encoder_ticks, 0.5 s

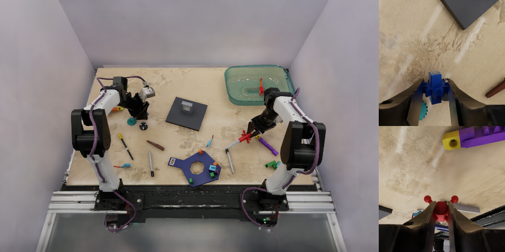R joints -4 100 72 -63 -6 58, 290 -275 73, -3 10 -99, -88 -48 -2, 18. L joints 0 112 80 -42 35 51, 403 230 61, 23 -58 -78, -84 -52 14, 35. Camera -155 12 954, 48 0 -87, 0 -100 0
2006,3187,2866,1332,1985,2704,18,2050,3318,2963,1571,2451,2625,35

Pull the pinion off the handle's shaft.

1985,3200,2832,1379,2019,2667,0,2109,3470,3108,1534,2658,2712,0
